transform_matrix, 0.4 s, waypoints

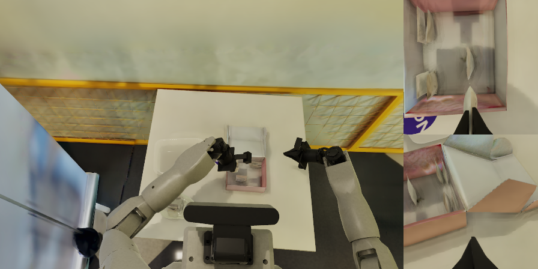R 568 -294 159, 30 76 -57, 93 -37 0, 0. L 500 -61 160, -3 -39 -92, -100 7 0, 3. Camera 10 39 1391, 46 3 -89, 3 -100 -2
right matrix: 0.213 0.931 0.297 0.568 0.532 -0.365 0.764 -0.294 0.820 -0.004 -0.573 0.159; gripper: 0.000
left matrix: -0.065 -0.997 -0.032 0.500 -0.918 0.072 -0.389 -0.061 0.391 0.004 -0.921 0.160; gripper: 0.003

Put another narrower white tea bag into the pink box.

right matrix: 0.196 0.936 0.294 0.577 0.518 -0.353 0.779 -0.291 0.832 0.000 -0.554 0.147
left matrix: -0.059 -0.998 -0.025 0.523 -0.922 0.064 -0.382 -0.103 0.383 0.001 -0.924 0.152; gripper: 0.000
